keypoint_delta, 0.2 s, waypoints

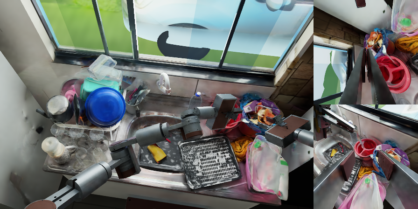R 472 978 485, -41 65 64, 85 1 53, 41. L 375 994 550, 85 44 29, -23 81 -55, 2. Camera 1299, 0 86 51, 100 0 0

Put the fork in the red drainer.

R501499500496500498504500503 L506504503505492496503500492
